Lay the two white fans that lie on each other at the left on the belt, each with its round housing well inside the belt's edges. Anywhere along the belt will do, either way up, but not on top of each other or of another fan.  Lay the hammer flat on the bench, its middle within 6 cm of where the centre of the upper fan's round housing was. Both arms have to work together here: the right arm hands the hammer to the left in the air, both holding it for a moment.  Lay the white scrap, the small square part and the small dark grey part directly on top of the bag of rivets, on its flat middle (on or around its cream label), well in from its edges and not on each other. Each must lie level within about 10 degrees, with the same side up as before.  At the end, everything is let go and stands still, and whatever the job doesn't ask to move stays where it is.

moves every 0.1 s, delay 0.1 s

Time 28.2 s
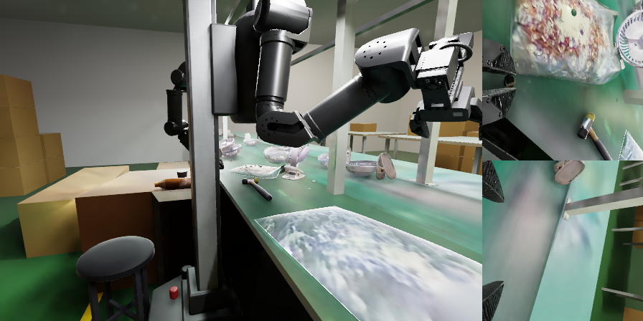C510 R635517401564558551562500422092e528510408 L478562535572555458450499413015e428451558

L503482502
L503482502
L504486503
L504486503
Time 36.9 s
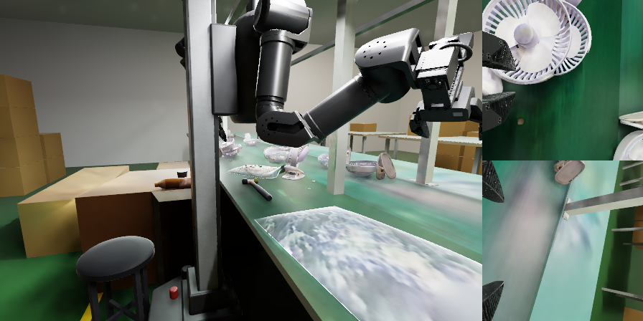C510 R635517401564558551562500422092e528510408 L475538634535591523535510407026e434413566

L507514504501499502500
L506511502
L505512502501500501500
L504514503
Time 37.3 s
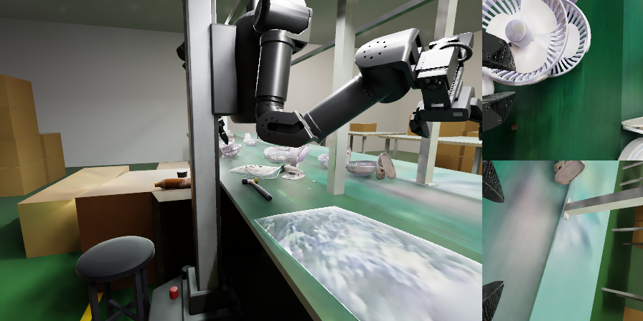C510 R635517401564558551562500422092e528510408 L478543635532591525536512408026e434416569

L505515502
L504514502
L502508501500500500474
L501504500500500500474
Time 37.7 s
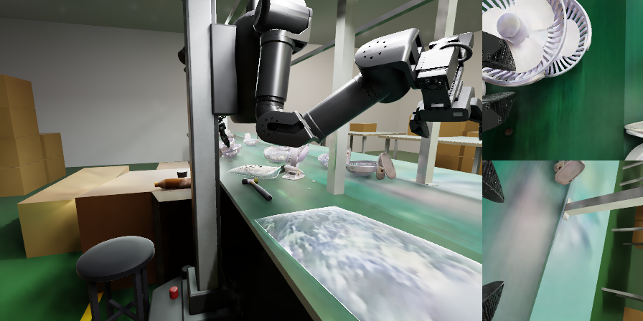C510 R635517401564558551562500422092e528510408 L480547636532591525536513408022e435420572

L500501500500500500482
L500501500500500500486
L500501500500500500486
L500501500500500500486
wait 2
L500495500
L500489500
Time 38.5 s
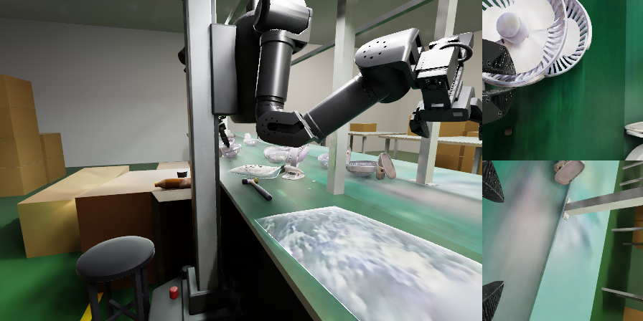C510 R635517401564558551562500422092e528510408 L480548636532591525537513408014e435420572

L500484500
L500487501
L499487501
L499486501
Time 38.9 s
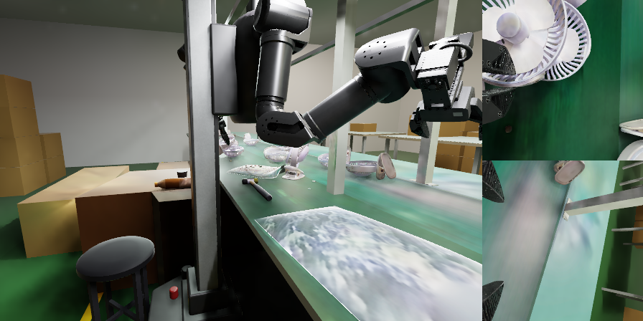C510 R635517401564558551562500422092e528510408 L480543636532591525537512408014e435417570

L499484502
L500484501
L500483501
L500488501
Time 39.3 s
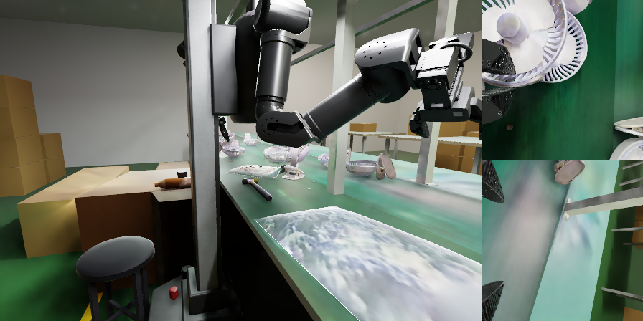C510 R635517401564558551562500422092e528510408 L480537636532591525537512408014e435413568

L500488501
L500486500
L500483501
L500489502
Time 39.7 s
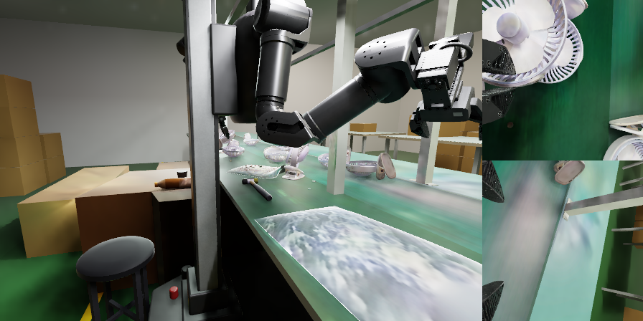C510 R635517401564558551562500422092e528510408 L480532636532591525537512408014e435410566

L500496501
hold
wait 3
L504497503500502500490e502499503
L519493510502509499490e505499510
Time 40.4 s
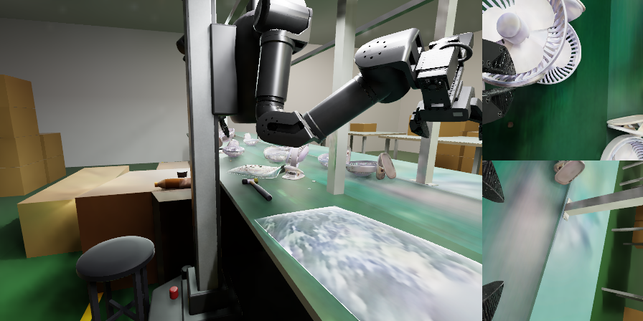C510 R635517401564558551562500422092e528510408 L480531636532591525536513408014e435409565

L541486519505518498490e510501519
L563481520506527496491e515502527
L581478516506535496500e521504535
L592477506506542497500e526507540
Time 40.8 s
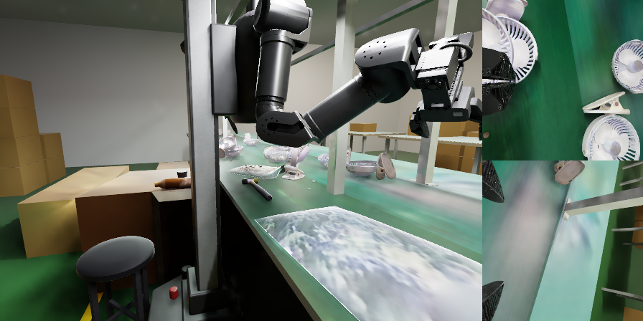C510 R635517401564558551562500422092e528510408 L499524642543588519508518402000e440409574

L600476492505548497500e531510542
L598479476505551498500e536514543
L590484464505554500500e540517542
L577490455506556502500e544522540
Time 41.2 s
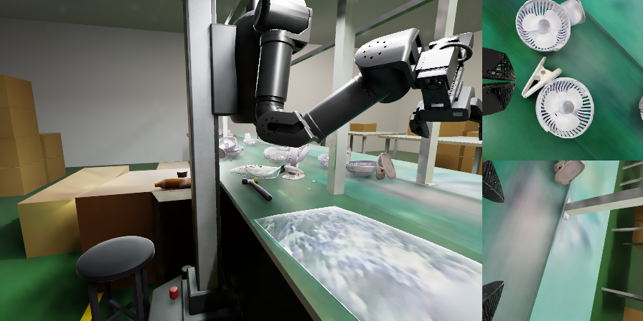C510 R635517401564558551562500422092e528510408 L536516636549587492442525422000e453414590

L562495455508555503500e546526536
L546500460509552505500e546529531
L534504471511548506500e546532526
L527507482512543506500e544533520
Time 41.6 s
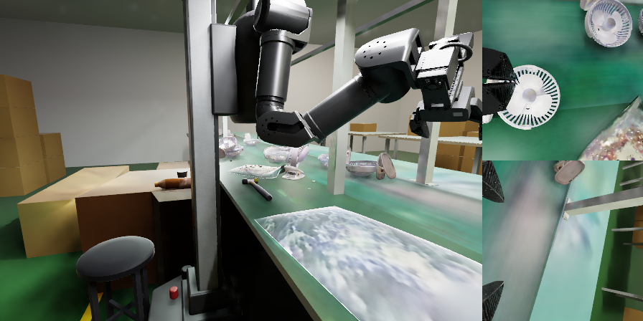C510 R635517401564558551562500422092e528510408 L557515619525593472403523490000e470424603

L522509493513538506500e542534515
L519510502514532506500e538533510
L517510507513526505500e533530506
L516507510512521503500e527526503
